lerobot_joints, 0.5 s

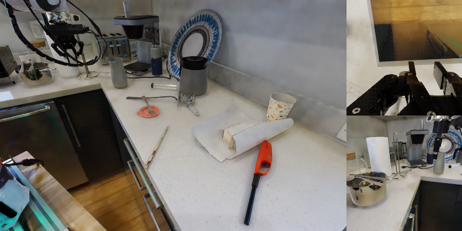R joints 12 -1 19 -117 4 122 -33, 482 307 168, 3 9 -100, -88 48 2, 32. Camera 67 -597 405, 68 48 -55, 57 -82 0
{"j1.pos": 12.1, "j2.pos": -0.7, "j3.pos": 19.2, "j4.pos": -117.1, "j5.pos": 4.0, "j6.pos": 121.8, "j7.pos": -32.7, "grip.pos": 37}

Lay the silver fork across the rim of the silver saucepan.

{"j1.pos": 7.8, "j2.pos": -7.6, "j3.pos": 13.4, "j4.pos": -127.2, "j5.pos": 7.1, "j6.pos": 126.8, "j7.pos": -43.3, "grip.pos": 37}
